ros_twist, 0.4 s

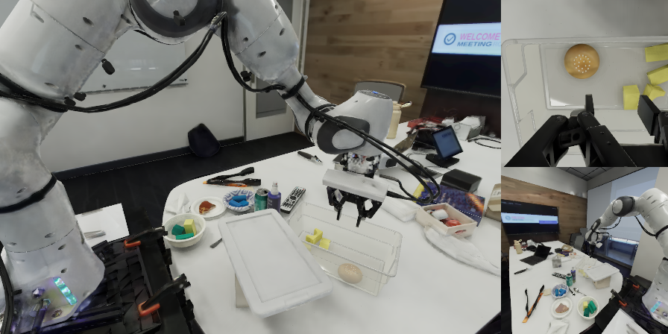R 669 -163 205, 3 1 -100, -43 90 0, 48. Camera 138 -520 655, 46 77 -45, 86 -51 0

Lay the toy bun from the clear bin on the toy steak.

twist: {linear: {x: 0.001, y: 0.001, z: 0.001}, angular: {x: 0.01, y: 0.00, z: 0.01}}
gripper: {position: 0.048}
